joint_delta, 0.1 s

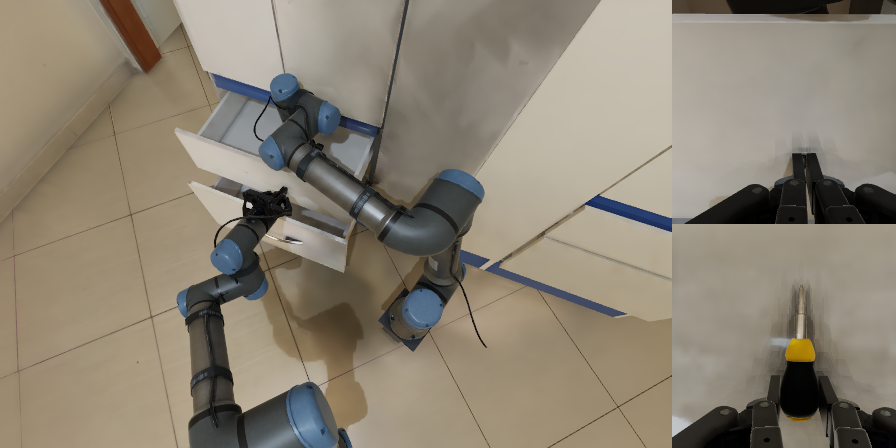R joints -86 -106 -70 -101 87 -107, 585 -415 377, -12 -5 -99, 93 34 -13, 28. L joints -114 -110 -96 -7 49 22, 536 -261 421, 32 -86 -41, -94 -35 0, 4. Camera 81 4 1301, 27 -30 -91, -74 -67 0

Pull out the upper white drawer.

R500500499501500500478 L500500500500500500496
